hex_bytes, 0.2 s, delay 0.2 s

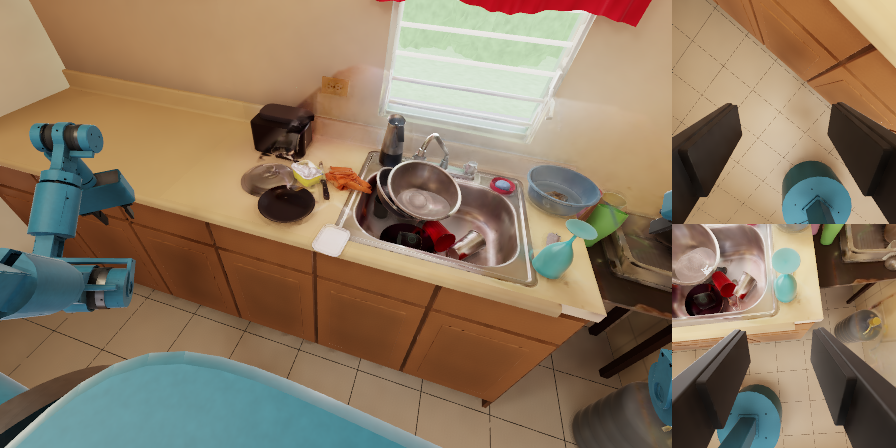R 585 374 378, 14 86 49, 93 6 -37, 40. L -586 629 644, -7 96 25, 93 -3 38, 58. Base. Head 22 45. Camera 765, 2 70 71, 100 -3 0

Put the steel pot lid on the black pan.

80080080080080080074F80080080080080080034187A7D77E9800800
